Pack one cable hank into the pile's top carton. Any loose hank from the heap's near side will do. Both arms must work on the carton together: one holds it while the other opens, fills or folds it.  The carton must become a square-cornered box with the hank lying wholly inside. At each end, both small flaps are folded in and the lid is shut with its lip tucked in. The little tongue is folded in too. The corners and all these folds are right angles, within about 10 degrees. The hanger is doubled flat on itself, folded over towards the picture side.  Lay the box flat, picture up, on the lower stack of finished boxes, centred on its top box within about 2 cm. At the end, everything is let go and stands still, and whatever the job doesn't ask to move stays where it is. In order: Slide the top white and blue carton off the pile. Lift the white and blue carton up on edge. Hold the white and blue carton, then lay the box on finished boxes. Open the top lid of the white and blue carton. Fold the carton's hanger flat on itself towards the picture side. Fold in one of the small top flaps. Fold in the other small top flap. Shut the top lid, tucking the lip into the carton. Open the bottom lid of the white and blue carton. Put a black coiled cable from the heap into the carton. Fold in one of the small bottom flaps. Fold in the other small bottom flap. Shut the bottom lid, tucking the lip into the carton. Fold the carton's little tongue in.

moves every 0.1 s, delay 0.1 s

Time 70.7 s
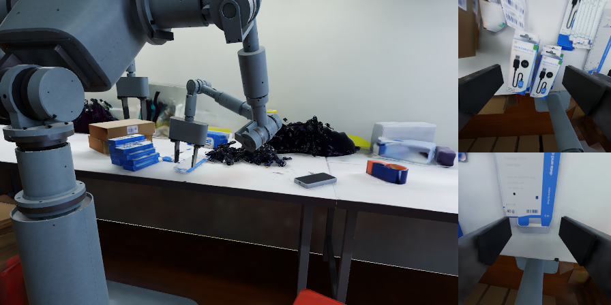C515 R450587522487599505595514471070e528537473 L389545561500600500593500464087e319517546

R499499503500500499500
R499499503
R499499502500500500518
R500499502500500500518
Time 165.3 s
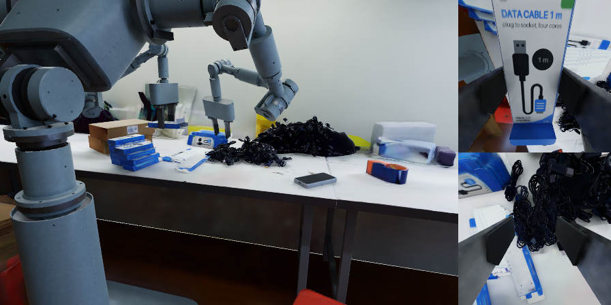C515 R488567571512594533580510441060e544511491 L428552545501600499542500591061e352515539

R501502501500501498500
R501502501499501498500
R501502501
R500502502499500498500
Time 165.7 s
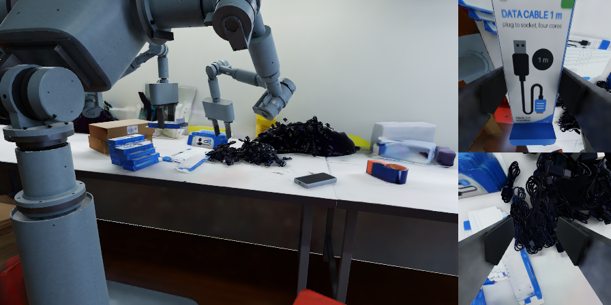C515 R489568571516593532580507440061e542510492 L428552545501600499542500591061e352515539

R501502502e497494505
R501501501500501498500
R501501501
R501502501499501498500
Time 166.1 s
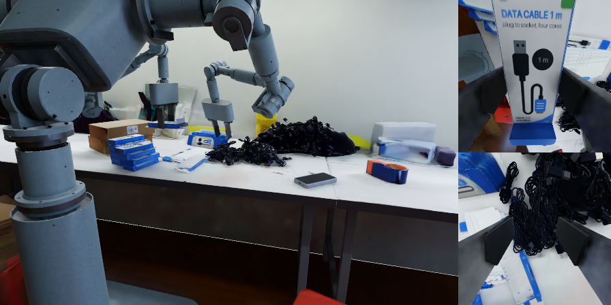C515 R489569572519593531580504440061e541509494 L428552545501600499542500591061e352515539

R501502501
R501502502499501498500
R501502501499501497500
R500501501
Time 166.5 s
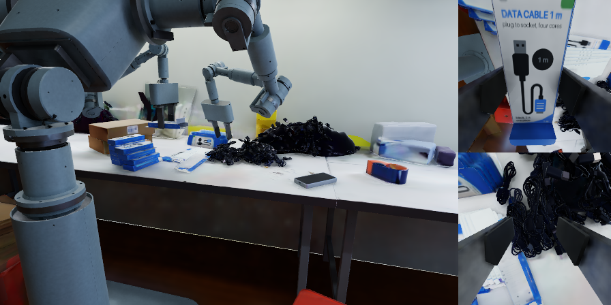C515 R490570572522593529579501438061e539508495 L428552545501600499542500591061e352515539

hold
hold
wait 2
R500504501
R499508501
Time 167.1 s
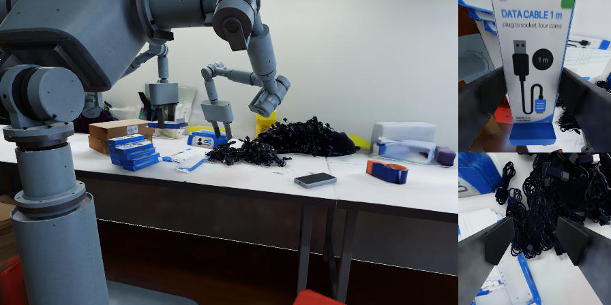C515 R490570572523593529579500438061e538508496 L428552545501600499542500591061e352515539

R500509501
R500507501
R499506500
R499506500
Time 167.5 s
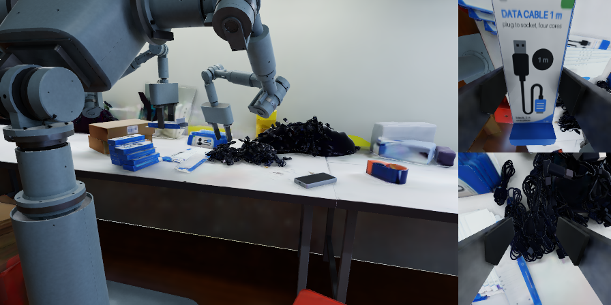C515 R490573573523593529579500438061e538509495 L428552545501600499542500591061e352515539

R500506501
R500505501
R500504500
R500504500500499500500
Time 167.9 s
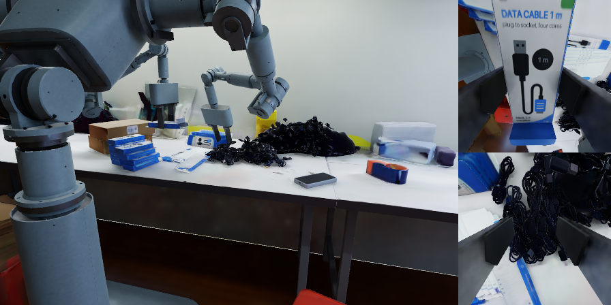C515 R490575573523593529578500438061e537510495 L428552545501600499542500591061e352515539

R500504500
R500504500
R500503500
R500503500
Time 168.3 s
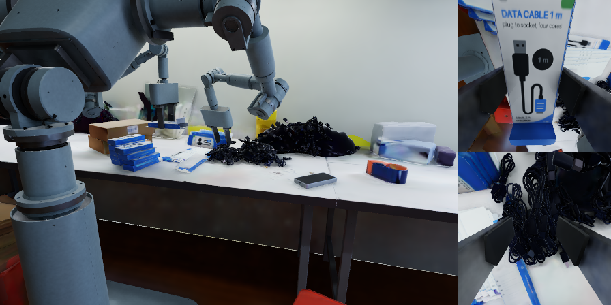C515 R489576574523593530579500439061e537510495 L428552545501600499542500591061e352515539

R500503499
R500503499
R500502500
R500502500
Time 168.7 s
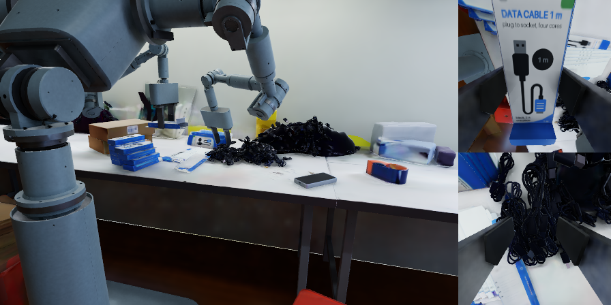C515 R489577573523593530579500439061e537511495 L428552545501600499542500591061e352515539

R500503500
R500503500
R500502500
R500502500
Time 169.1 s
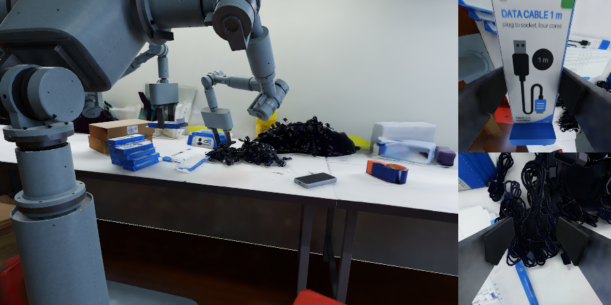C515 R489578574523593530579500439061e537511494 L428552545501600499542500591061e352515539

R500503500
R500503499
R500501499500500500495
R500500500500500500495
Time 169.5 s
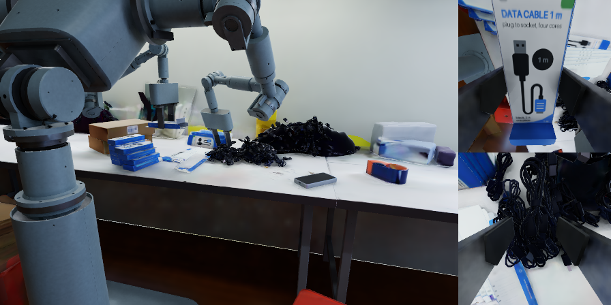C515 R490579573523593529579500439059e537512494 L428552545501600499542500591061e352515539

R500500500500500500493
R500500500500500500493
R500500500500500500493
R500500500500500500494
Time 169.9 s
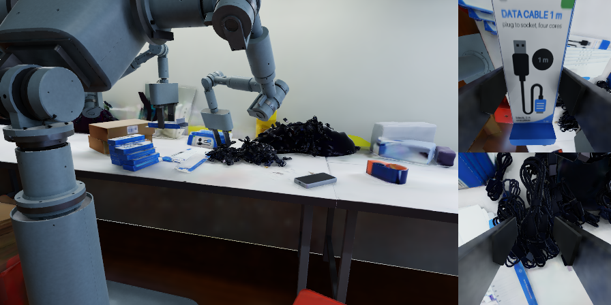C515 R490579573523593529579500439050e537512494 L428552545501600499542500591061e352515539

hold
hold
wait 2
R500500500500500500495
R500500500500500500495
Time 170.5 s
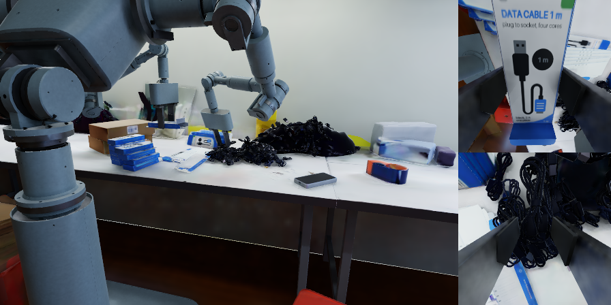C515 R490579573523593529579500439043e537512494 L428552545501600499542500591061e352515539

R500500500500500500493
R500500500500500500493
R500500500500500500493
R500500500500500500494
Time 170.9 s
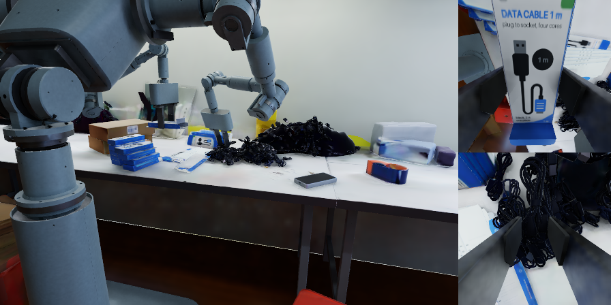C515 R490579573523593529579500439033e537512494 L428552545501600499542500591061e352515539

hold
hold
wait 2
R500500500500500500495
R500500500500500500495
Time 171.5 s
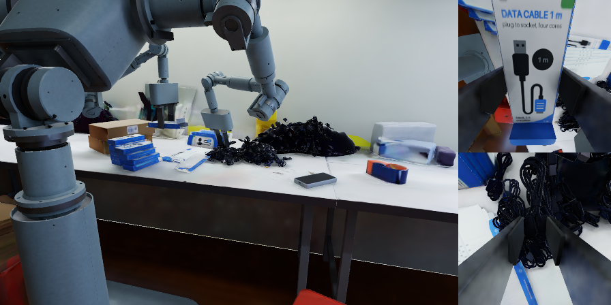C515 R490579573523593529579500439029e537512494 L428552545501600499542500591061e352515539

R500500500500500500493
R500500500500500500495
R500500500500500500495
R500500500500500500506
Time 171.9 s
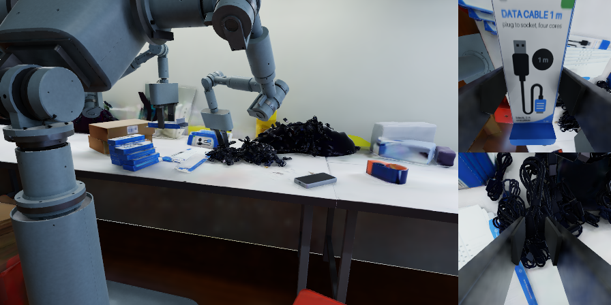C515 R490579573523593529579500439027e537512494 L428552545501600499542500591061e352515539

hold
hold
hold
R500494500
R500488500
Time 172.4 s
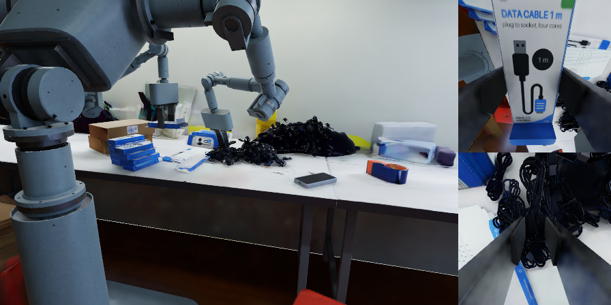C515 R489579573523593529579500439027e537511494 L428552545501600499542500591061e352515539

R500486500
R500486501
R499487500
R499487498500497500500
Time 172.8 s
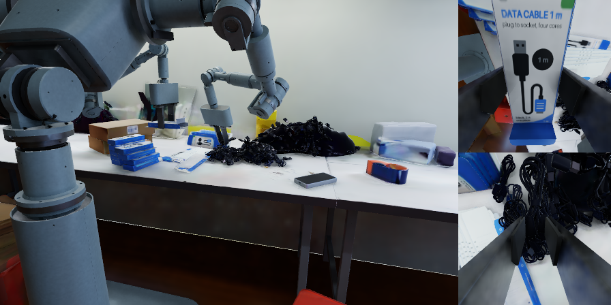C515 R489574573523593529579500439027e537510495 L428552545501600499542500591061e352515539

R499487497500495500500
R500487496500495500500
R499490497500497500500
R499493494500494500500
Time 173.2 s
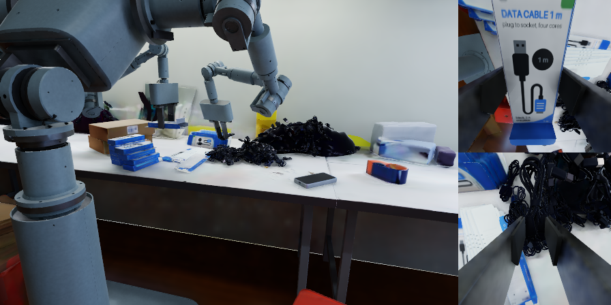C515 R488568572521593531583500444027e540508495 L428552545501600499542500591061e352515539

R497494490500489500500
R498494489500488500500
R498494489500488500500
R498494488500488500500e510508489
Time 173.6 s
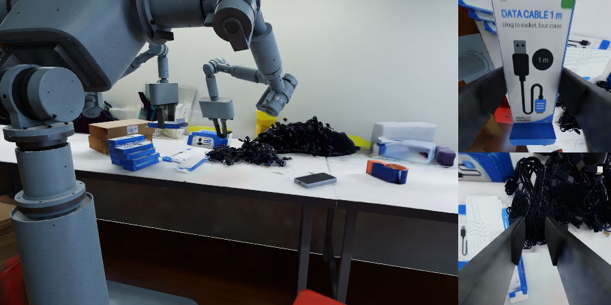C515 R487565568515593534591500459027e545507493 L428552545501600499542500591061e352515539

R498495488500489500500e507511489
R497496488500489500500
R498495488500487500500
R498494489500488500500
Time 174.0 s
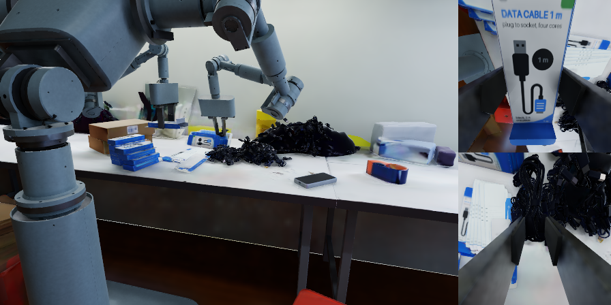C515 R486562563509593536597500477027e549509489 L428552545501600499542500591061e352515539

R498495488499489500500e506508490
R498494488499488500500e505511488
R497495489500489500500
R497495488500488500500
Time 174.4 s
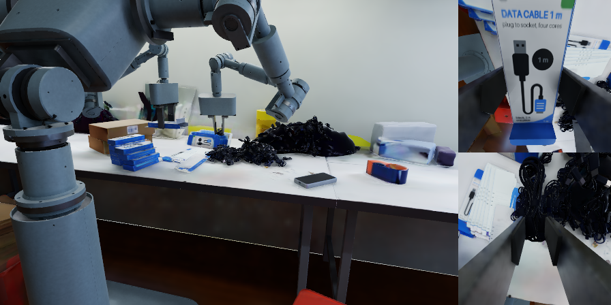C515 R485561558503593536600499493027e552511485 L428552545501600499542500591061e352515539

R497495487500487500500
R498495488500489500500e506508489
R498495489500489500500e503510489
R496495488499488501500
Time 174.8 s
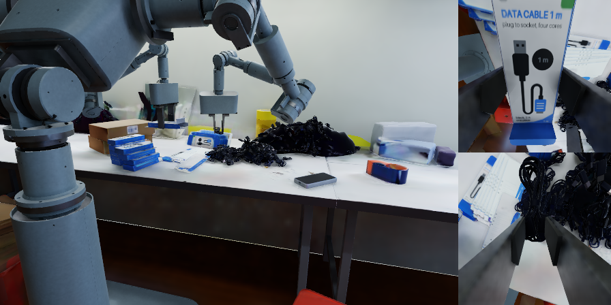C515 R483558553497593536599499511027e556511482 L428552545501600499542500591061e352515539

R497495488499488500500
R499494489500489500500
R498494488500488500500e504507491
R498495489500488500500e502509491
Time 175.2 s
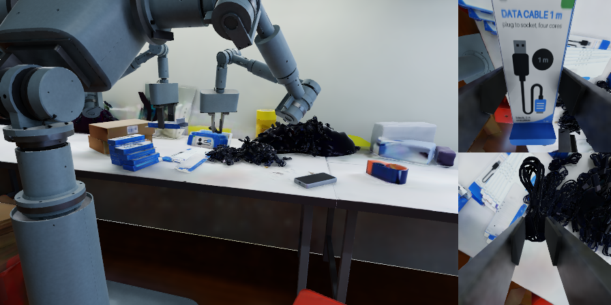C515 R482556548490593534596500529027e559511479 L428552545501600499542500591061e352515539

R496496488500489501500
R497494488500488500500
R498494489499488500500
R498495489500489500500e503502495
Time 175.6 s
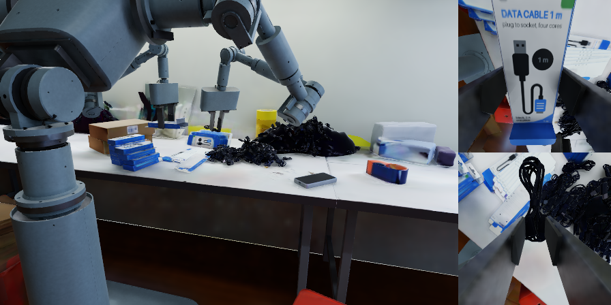C515 R480554543483594531588500547027e561512476 L428552545501600499542500591061e352515539

R498495488500488500500e503504494
R497494489499489500500
R498494489500489500500
R497494488500488500500
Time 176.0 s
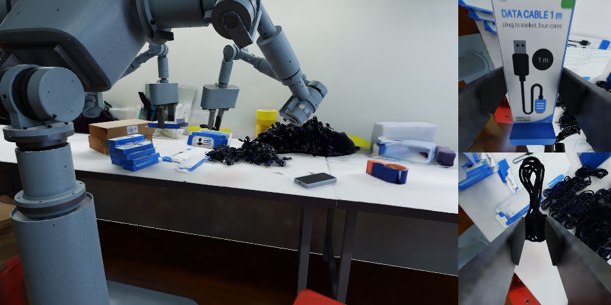C515 R479552538478594527579501562027e563512474 L428552545501600499542500591061e352515539

R498495489500489500500
R498495489500488500500
R498495488500488500500
R498494489500489500500
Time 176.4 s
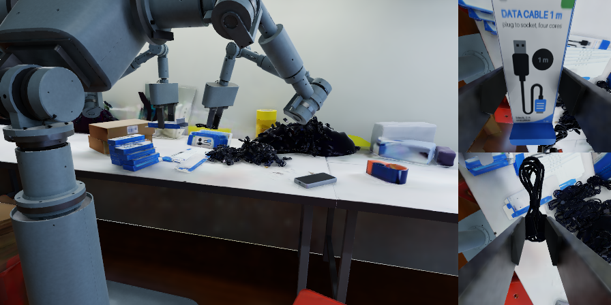C515 R478549533473594522566501575027e566510473 L428552545501600499542500591061e352515539

R499497494500494500500
R499497495500494500500e499502499
R498496492499492500500e499502499
R497496492499492501500
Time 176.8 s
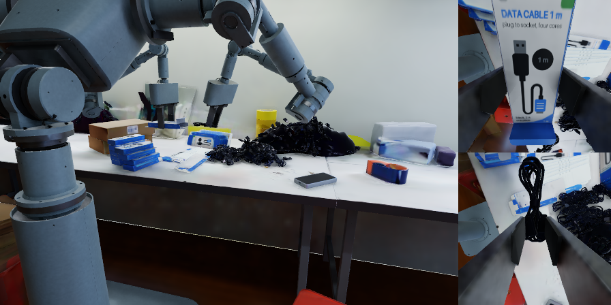C515 R477547529470594518555501583027e567509472 L428552545501600499542500591061e352515539

R498496493500493500500
R499497495500495500500
R497498496500495500500
R497499496500495500500
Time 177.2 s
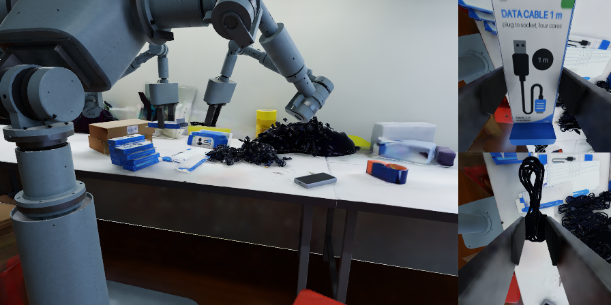C515 R476546527468594516548502588027e567509473 L428552545501600499542500591061e352515539

R496499497500495500500
R496499497500495500500
R497499498500496500500
R497500499
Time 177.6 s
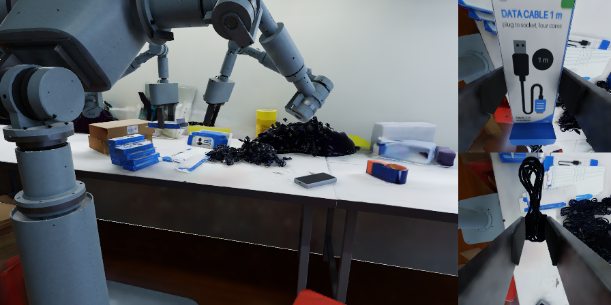C515 R475545526467594513542501591027e567508473 L428552545501600499542500591061e352515539

R496501501
R497501501
R497501501
R497501501
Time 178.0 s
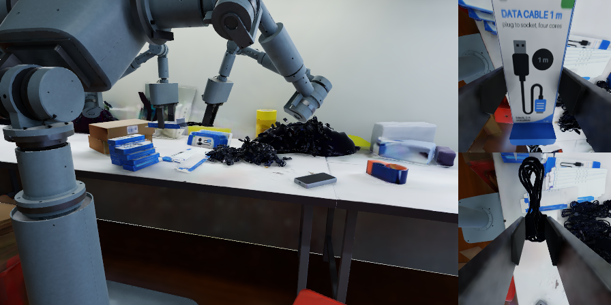C515 R473546526467594513540502592027e565509474 L428552545501600499542500591061e352515539

R498501501e495506500
R498501501e495507499
R497501500
R498501501
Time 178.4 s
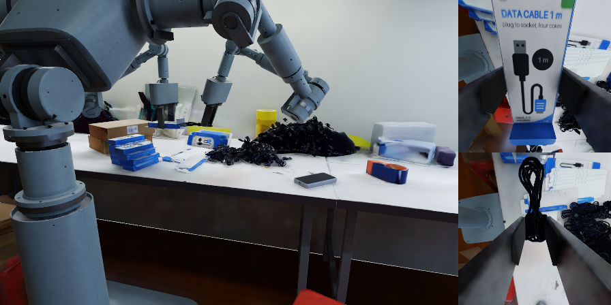C515 R472546526467594513540501592027e564510475 L428552545501600499542500591061e352515539

R498501501
R497501501
R497501501
R498501500
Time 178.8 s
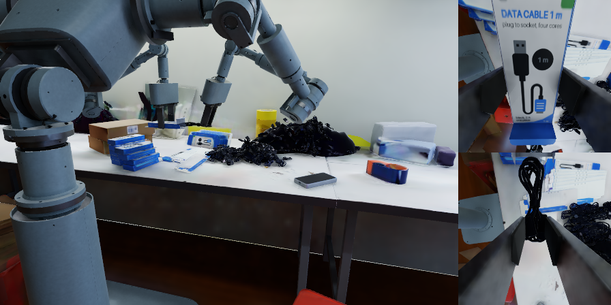C515 R472546527467594513540501591027e563510475 L428552545501600499542500591061e352515539

R498500500
R498500501
hold
hold
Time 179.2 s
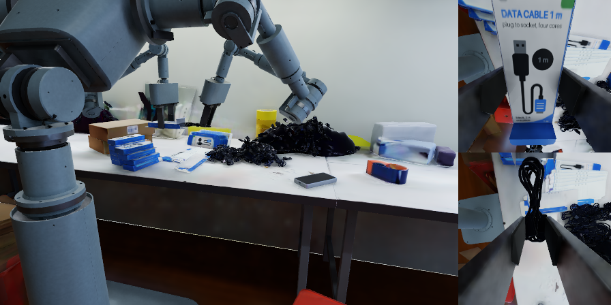C515 R471547527467594513540501592027e563511476 L428552545501600499542500591061e352515539

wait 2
R496502501
R493503503
R495502502
R495501502
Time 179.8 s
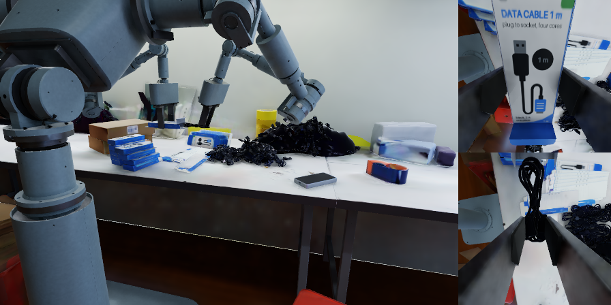C515 R469548528467594513540502592027e561511477 L428552545501600499542500591061e352515539

R494501502
R494501502e491508502
R494501503e491508501
R494500502
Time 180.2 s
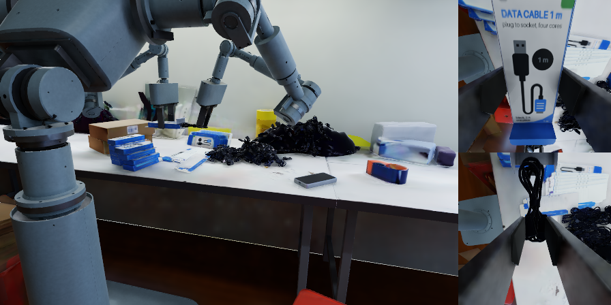C515 R467548529467594513540501591027e559513478 L428552545501600499542500591061e352515539

R495500502
R496500502
R496500502
R496500501
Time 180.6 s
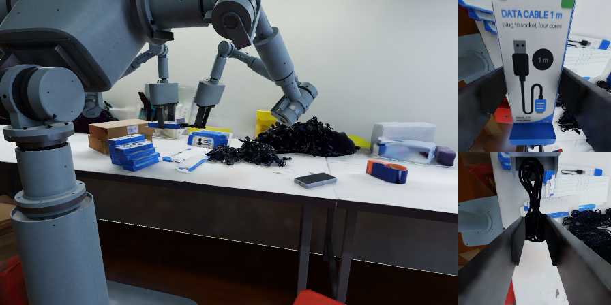C515 R465548530467594513540502592027e556514479 L428552545501600499542500591061e352515539

R496500501e493506500
R497500501e493507500
R497500502
R497500502
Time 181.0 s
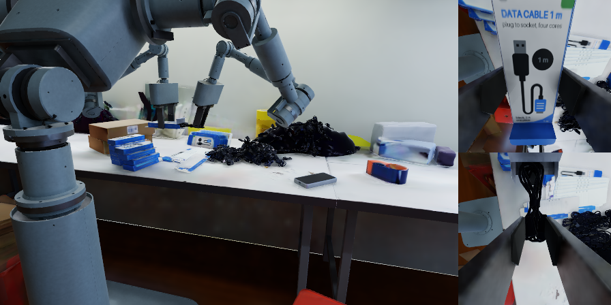C515 R464548530467594513540502591027e554515480 L428552545501600499542500591061e352515539

R498500501
R498500500
R498500501
R498500501
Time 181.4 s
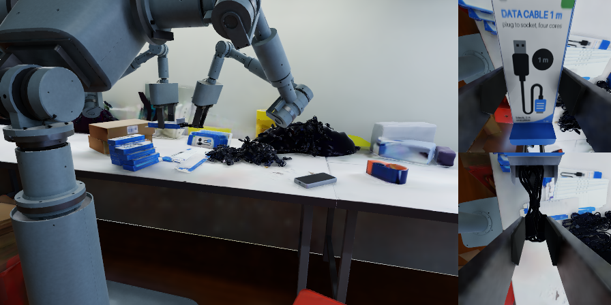C515 R463548531467594513540502592027e554515480 L428552545501600499542500591061e352515539

R498500501
R498500501
R498500501e495505500
R497500501e494506500
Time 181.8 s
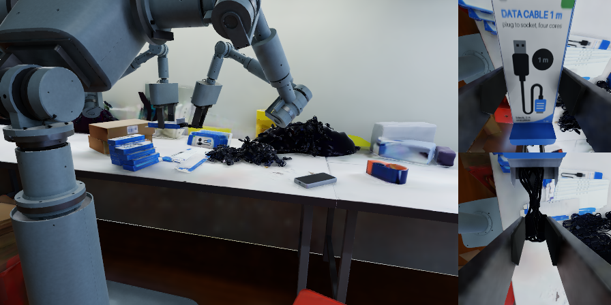C515 R462548531467594513540502592027e553516481 L428552545501600499542500591061e352515539

R496500501
R498500501
hold
hold
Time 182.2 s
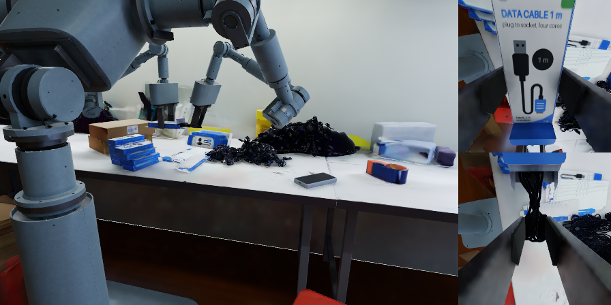C515 R461548531467594513540502591027e551517481 L428552545501600499542500591061e352515539

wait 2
R495500502
R491500504
R490500504
R494500502
R495500502
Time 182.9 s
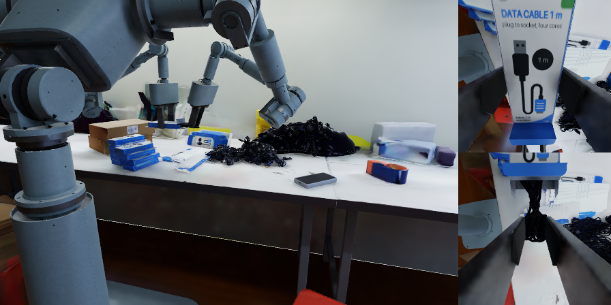C515 R458549533467594513540502592027e548517483 L428552545501600499542500591061e352515539

R494500503
R493500503e490506502
R493500503e489506501
R493500502
